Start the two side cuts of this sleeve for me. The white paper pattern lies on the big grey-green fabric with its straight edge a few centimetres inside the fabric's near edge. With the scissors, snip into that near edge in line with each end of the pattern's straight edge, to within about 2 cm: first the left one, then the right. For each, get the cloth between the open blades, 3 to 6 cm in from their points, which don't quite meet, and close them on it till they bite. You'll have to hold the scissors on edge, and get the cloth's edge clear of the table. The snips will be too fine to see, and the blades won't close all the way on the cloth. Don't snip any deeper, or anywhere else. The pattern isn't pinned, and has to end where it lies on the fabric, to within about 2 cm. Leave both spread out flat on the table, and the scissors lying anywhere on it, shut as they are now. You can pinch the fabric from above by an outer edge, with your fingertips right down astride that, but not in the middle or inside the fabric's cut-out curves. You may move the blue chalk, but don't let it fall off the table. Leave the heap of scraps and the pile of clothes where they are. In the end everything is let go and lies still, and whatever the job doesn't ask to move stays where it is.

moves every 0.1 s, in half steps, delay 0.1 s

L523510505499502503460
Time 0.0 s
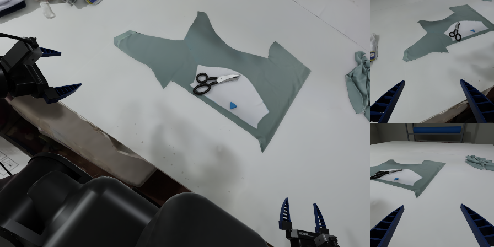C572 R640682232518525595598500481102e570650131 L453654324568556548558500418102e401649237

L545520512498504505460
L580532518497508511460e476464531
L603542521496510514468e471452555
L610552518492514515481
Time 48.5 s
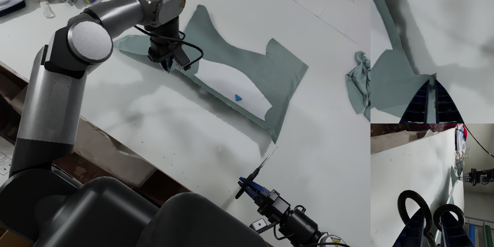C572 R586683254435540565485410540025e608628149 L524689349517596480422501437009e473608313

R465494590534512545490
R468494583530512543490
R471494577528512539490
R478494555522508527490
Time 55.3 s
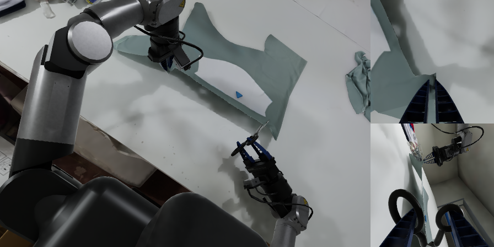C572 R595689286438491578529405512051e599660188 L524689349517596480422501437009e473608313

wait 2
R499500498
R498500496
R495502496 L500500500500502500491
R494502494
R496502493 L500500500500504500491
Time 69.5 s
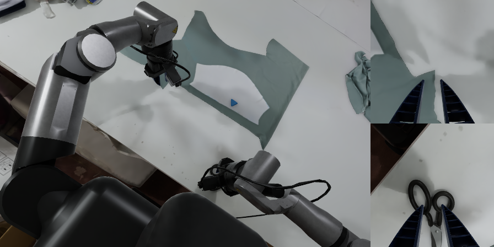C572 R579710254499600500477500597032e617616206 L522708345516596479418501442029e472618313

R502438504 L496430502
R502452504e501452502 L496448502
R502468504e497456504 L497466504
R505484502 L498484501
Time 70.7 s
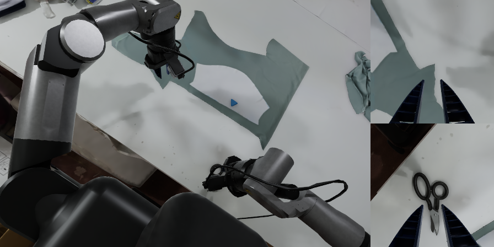C572 R579698254499600501477499597032e618606206 L522695346516596479418501442029e469609313

hold
hold
hold
hold
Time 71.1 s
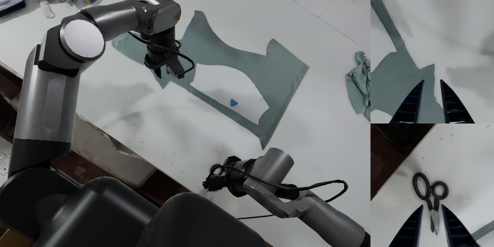C572 R579698254499600501477499597032e618606206 L521695346516596479418501442029e469609313

hold
hold
hold
hold
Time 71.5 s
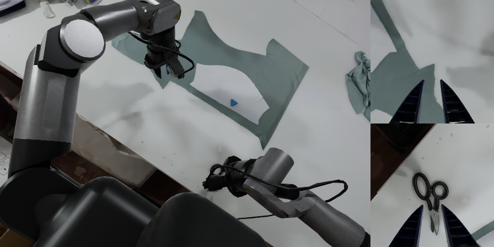C572 R579698254499600501477499597032e618606206 L521695346516596479418501442029e469609313

done
